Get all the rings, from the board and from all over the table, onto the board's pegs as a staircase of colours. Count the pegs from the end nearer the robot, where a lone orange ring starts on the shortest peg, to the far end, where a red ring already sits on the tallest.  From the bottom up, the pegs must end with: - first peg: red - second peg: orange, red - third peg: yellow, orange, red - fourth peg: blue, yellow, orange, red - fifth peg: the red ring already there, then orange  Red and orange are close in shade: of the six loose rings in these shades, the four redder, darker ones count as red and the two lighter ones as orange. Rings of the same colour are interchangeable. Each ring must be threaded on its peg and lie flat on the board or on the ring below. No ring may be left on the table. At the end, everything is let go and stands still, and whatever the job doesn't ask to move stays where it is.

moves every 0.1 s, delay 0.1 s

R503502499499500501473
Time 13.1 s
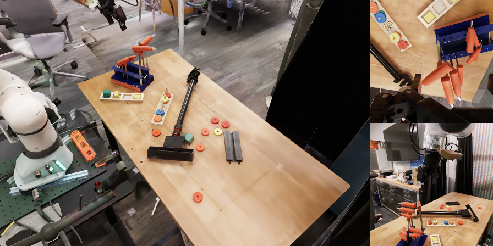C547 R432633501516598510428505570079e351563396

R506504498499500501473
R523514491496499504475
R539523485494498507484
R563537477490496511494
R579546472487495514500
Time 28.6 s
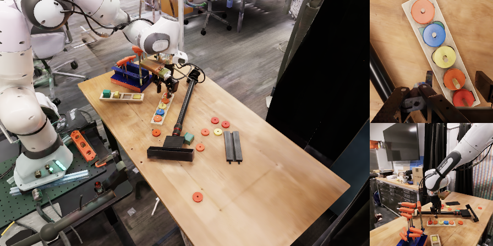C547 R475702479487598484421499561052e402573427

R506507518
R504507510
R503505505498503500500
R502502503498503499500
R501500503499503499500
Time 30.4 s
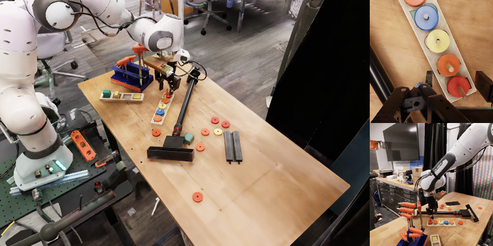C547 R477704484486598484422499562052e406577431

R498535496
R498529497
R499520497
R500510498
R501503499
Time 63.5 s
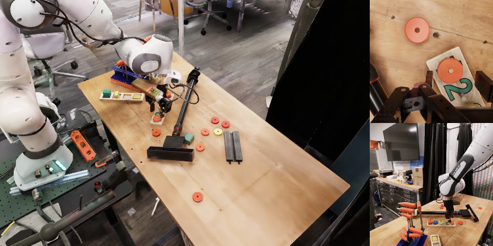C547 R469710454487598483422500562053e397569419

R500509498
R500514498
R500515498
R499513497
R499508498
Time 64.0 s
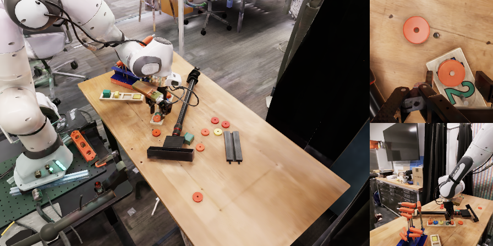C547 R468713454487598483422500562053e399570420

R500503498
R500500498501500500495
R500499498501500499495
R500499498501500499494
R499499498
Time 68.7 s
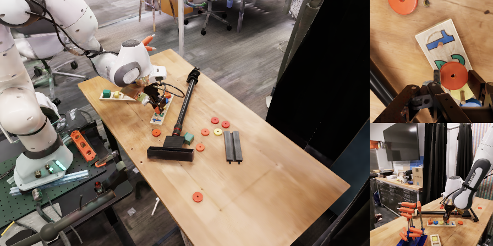C547 R470710463520598502424514564035e391566417

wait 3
R500500500
R501500501
hold
R502500502
R502501502
R503501502
R503502502
R502502502500500501490
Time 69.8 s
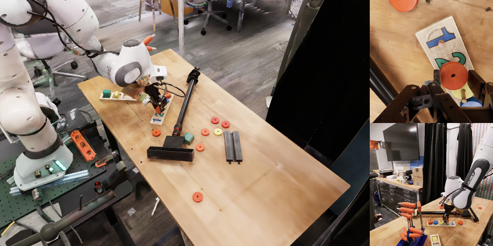C547 R471710463520598502424514564035e392566417

R502502502499500503490
R502502502498500504490
R501501502498500505490
R501502503498500505490
R500502503499499506490
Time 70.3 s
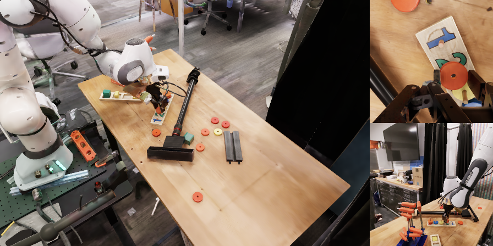C547 R471711463517599498424514564035e392567418

R500502503499499506490
R500503503498498507490
R501503502498498508490
R501503502497498510490
R501504502496499511490
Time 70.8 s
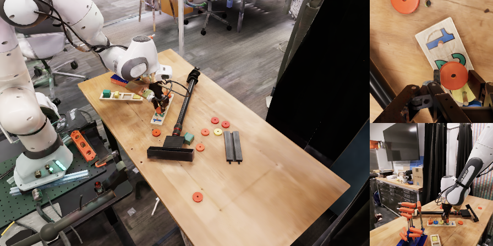C547 R471711463510599494424512564035e394568419

R501505502496499512490
R501507503496499513490
R501509503496498514490
R502511504497498514490
R502511505498499512490
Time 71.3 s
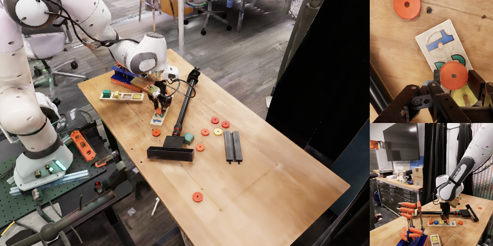C547 R471712462497599485423508563035e398570422

R501511505499499510490
R501509505501499508490
R500506505503499506490
R499503505503499504490
R498501505504499503490
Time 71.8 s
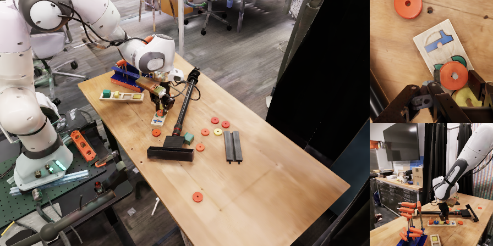C547 R472715462489597480423505563035e403573424

R498501505504499503490
R498501505504499503490
R498501504503499502490
R499501502
R499501502
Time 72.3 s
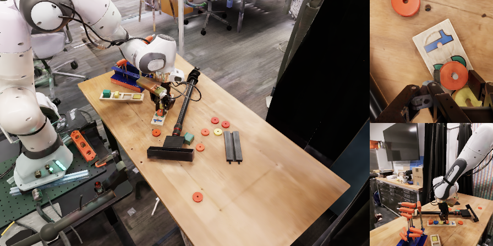C547 R472715463488598482422501563035e404573424

hold
hold
hold
hold
hold
R500500500500500500514
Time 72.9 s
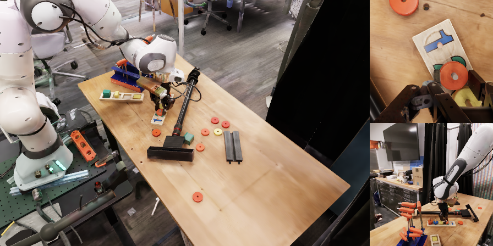C547 R471715463487598483422500562035e404573424

R500500500500500500509
R500498500500500500509
R500496500
R500488499
R500479499
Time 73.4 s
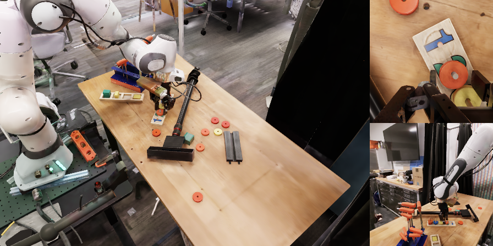C547 R472715463487598483422500562044e403573424

R499466498500500500508
R497454496500499500508
R495449485500497500507
R493449475500495500500
R491461455500492500500
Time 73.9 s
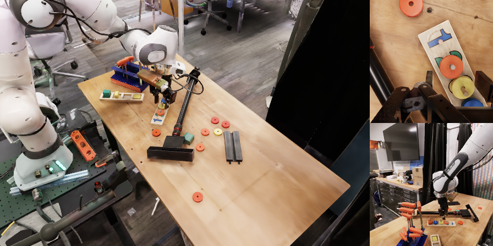C547 R473704463487598483421500561052e399570421

R488474439500489500500
R485495431500488500500
R484510430499487499500
R487521446499489498500
R490526462499491497500
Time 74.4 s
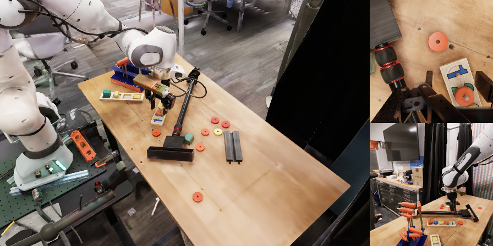C547 R471699444487598483414497551052e391566414

R493520479499494497500
R496514489499496497500
R499507493499497497500
R501504494499497497500
R502502494499497497500
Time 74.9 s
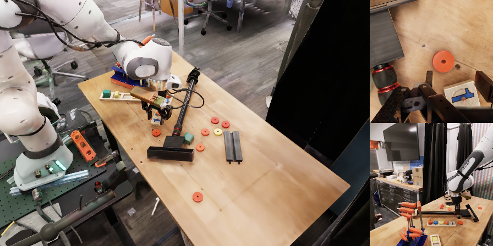C547 R469705438487598483412497547052e391566413

R502502494498498497500
R501502494498498497500
R501502494498498497500
R501501495
R500500496
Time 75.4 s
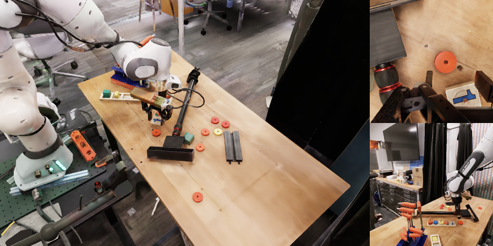C547 R469705437489598482411498545052e391566413

R500499498
R499498500
R499498501
R499498501
R499498501
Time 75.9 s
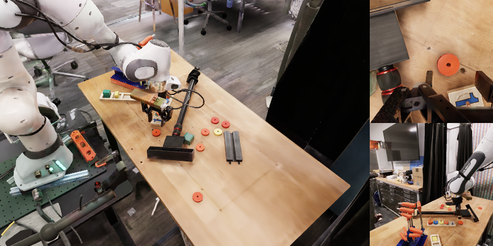C547 R469706436490598481411500545052e391566413

R499498501
R499498500
hold
hold
hold
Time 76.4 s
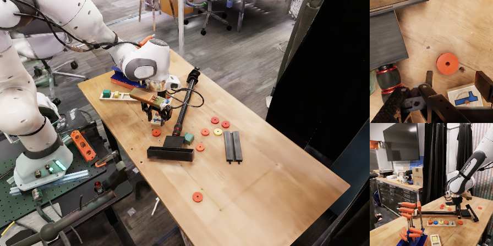C547 R469705437491598481411500545052e391565412

R500501500
R501503499
R501509499
R500516498
R500525498
R501533497
R502535498
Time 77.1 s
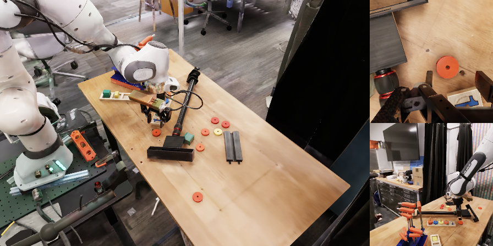C547 R468708436491598481411500545052e392566413

R502534498
R503526499
R504519500
R505511501
R505507501
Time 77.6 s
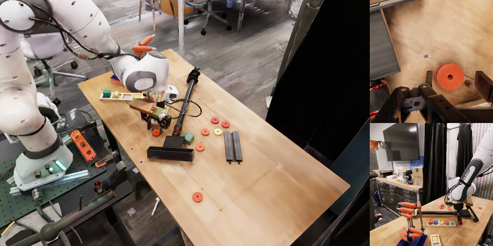C547 R467717435490598481411500545052e397568415

R505505501500501500495
R505505501500501500495
R505505501500500500493
R505505501
R505504501
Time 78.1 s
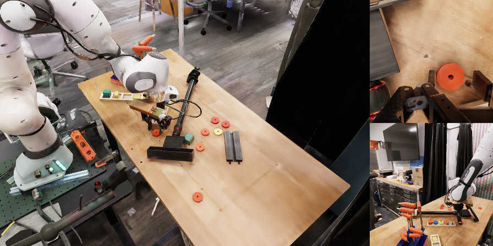C547 R468717435490598481411500545046e398568415

R504503500
R503502500500500500460
R501500499500500500460
R500498499501500500460
R499496499501500500465
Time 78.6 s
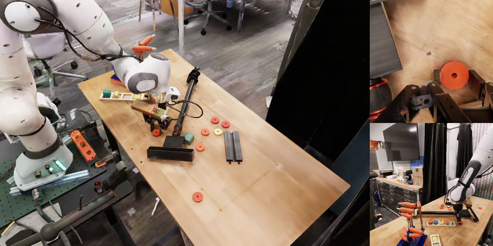C547 R469718435490598481411500545035e400569416

R499487499500500500465
R499478500500500500465
R498464500
R495451499
R493444502502501499490
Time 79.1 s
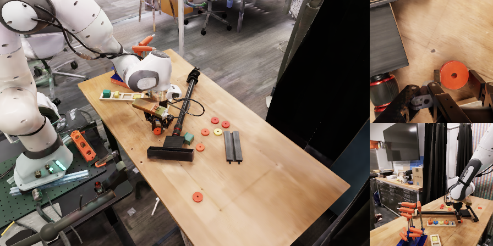C547 R471715435491598481411501546035e397568415

R490443507503501498490
R487454522508505491490
R483466536513509484490
R479488545516512479490
R476504547517513477490
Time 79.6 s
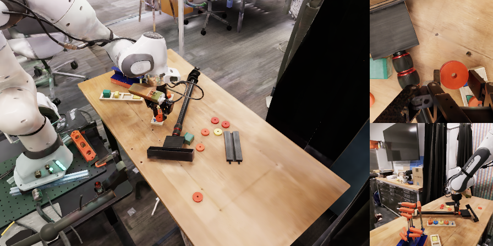C547 R474699441503599487414510551035e386564411

R476520534513510483490
R480529520509507489490
R486530507505504495490
R493529501503503498490
R497522499
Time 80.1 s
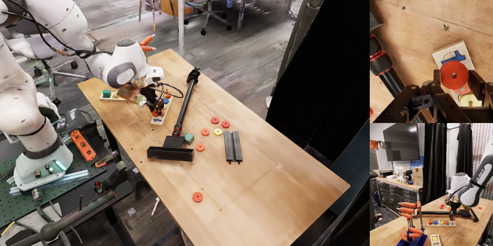C547 R468706452521598499423518561035e384564411

R499515498
R499507498
R501502499
R501499499
R501498498
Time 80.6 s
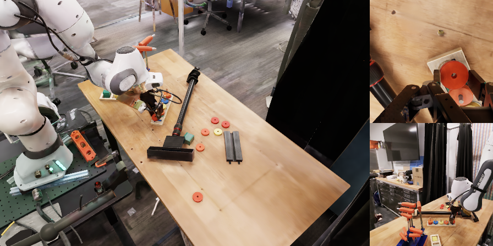C547 R468711453521598500423517562035e389565413

R501498498
R501499498
R500499498
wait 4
R499500500
R499502501
R499503501
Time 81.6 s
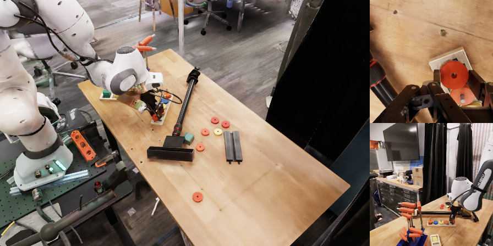C547 R468711452522598500424517562035e389565413

R499505501
R500505501
R500504501
R500504501
R500503501
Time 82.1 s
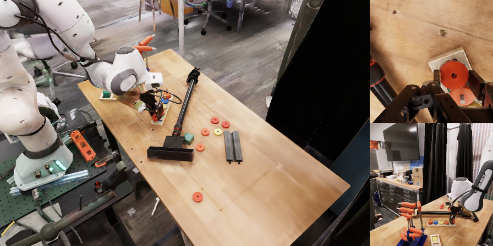C547 R468712452522598500424517562035e390565413

R500503501
R500503501
R500502501
hold
hold
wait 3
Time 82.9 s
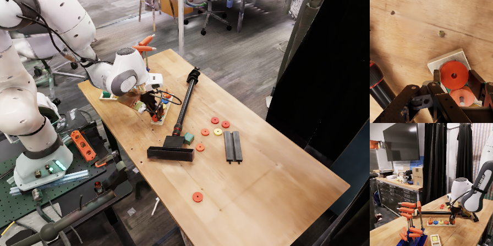C547 R468713452522598500424517562035e391565413

hold
R500500501
R501501502
R501501502
R502501502
R502501502
R502501502
R502501501499500501490
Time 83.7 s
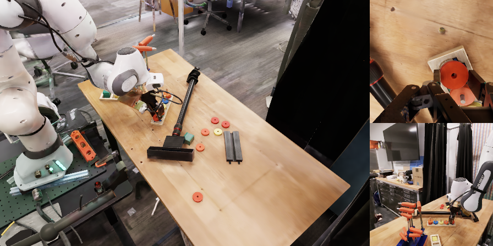C547 R469713453522598500424517562035e391566414

R502501501499500502490
R501501501498500503490
R500501500497500505490
R499501500497499506490
R499501501497499507490
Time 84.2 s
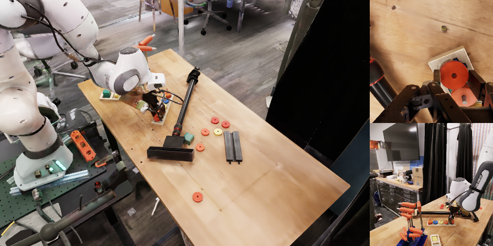C547 R470713453520598499424517563035e392566414

R498502501497499507490
R498502500497499508490
R498502500496498508490
R498502500496498509490
R497502500496498511490
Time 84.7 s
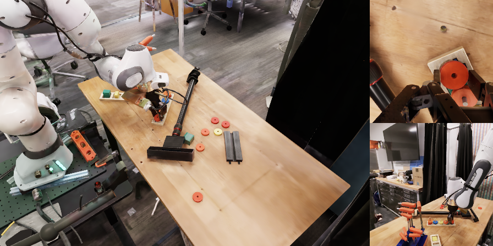C547 R470714453514599495423514562035e393567415

R497503500495499513490
R497503500495499514490
R497503500495499515490
R497503501496499515490
R497503501496499515490
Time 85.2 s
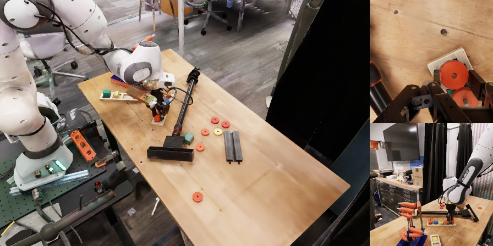C547 R470714453502599487422509561035e396568417

R497503502497499513490
R497502503498499512490
R496502503500499509490
R495501504501499507490
R494500503502499506490
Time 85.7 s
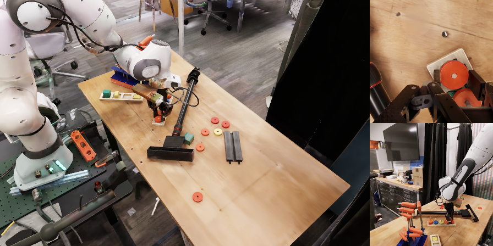C547 R471715452492598481421505561035e401570419

R494500503502499505490
R494500503502499505490
R495499503502499504490
R496499502501499502490
R497499501
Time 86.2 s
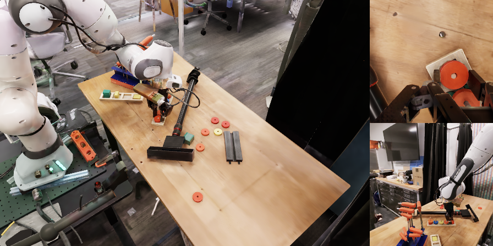C547 R470715453488598482421501561035e402571419

hold
hold
hold
hold
hold
R500499499500500500514
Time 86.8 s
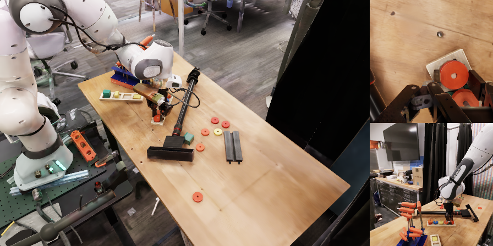C547 R469715453487598483420500560035e402571419

R500499499500500500509
R500497499500500500509
R500495499
R500484499
R500473499
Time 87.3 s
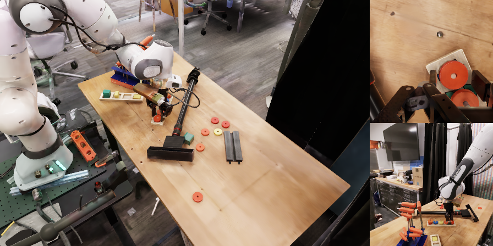C547 R469715453487598483420500560044e401571418

R503458500500500500508
R504448500500501499508
R519449500501506499506
R533454500501510499500
R557470499500517499500
